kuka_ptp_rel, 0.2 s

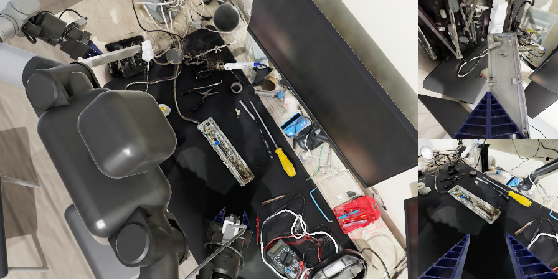R joints 57 -77 -4 -136 13 -12 -39, 215 -232 157, 61 61 -50, 71 -71 0, 58. L joints 48 61 14 -76 -29 -76 -76, 119 424 126, 56 -65 -52, 62 -8 78, 2. Camera 92 -287 1471, 13 21 -97, 85 -52 0

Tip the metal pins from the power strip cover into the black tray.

R: GRIP(59.0)
L: PTP_REL {A1 -1.00, A2 -2.44, A3 -2.32, A4 2.31, A5 4.48, A6 -0.94, A7 -1.70}
L: GRIP(0.0)
